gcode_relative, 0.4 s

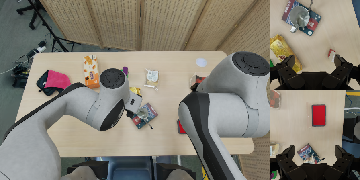R 324 -244 305, -2 -2 -100, -100 -3 2, 85. L 339 54 196, 0 1 -100, -93 37 1, 85. Camera 163 -15 879, 37 1 -93, 3 -100 0

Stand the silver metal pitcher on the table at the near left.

T2 G91 G1 X2.3 Y-38.9 Z-21.0 A-0.2 B-0.2 C-4.0 S85.0
